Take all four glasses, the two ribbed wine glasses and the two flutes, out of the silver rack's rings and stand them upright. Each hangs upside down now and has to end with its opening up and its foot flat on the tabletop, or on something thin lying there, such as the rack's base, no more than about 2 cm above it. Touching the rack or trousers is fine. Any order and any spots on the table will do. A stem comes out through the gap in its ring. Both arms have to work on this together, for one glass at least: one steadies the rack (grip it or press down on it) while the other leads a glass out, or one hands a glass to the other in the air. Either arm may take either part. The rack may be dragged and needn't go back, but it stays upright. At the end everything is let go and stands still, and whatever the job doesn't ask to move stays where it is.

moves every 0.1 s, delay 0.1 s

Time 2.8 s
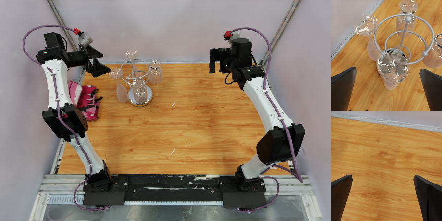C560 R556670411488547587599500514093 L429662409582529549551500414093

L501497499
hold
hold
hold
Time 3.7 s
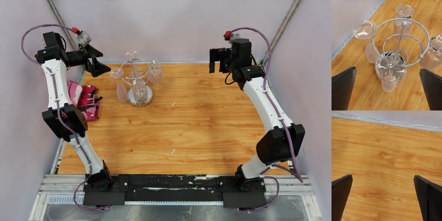C560 R556670411488547587599500514093 L429661409583528548551498414093

hold
L499502501
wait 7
L512509503500504501460
L525516505500507501460
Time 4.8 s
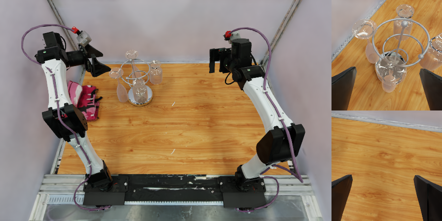C560 R556670411488547587599500514093 L429661409583528548551499414082

L532521507500509501463
L540526508500511500490
L542526510501511500493
L535522509502510501500
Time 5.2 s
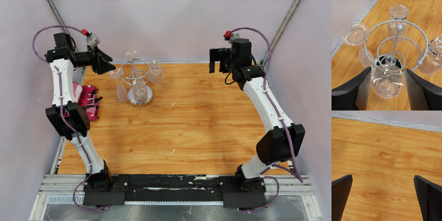C560 R556670411488547587599500514093 L439667411587528540543497410046

L534518510502509501500
L531514509502508501500
L528511508502507500500
L525508506502507500500
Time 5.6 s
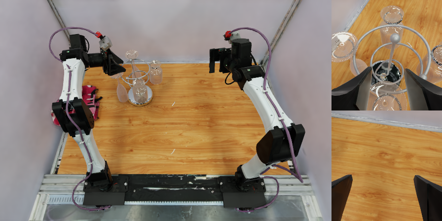C560 R556670411488547587599500514093 L449673413590528533535497406046

L521506505502505500500
L518504504502505500500
L516500504503504500500
L515498503502504500500
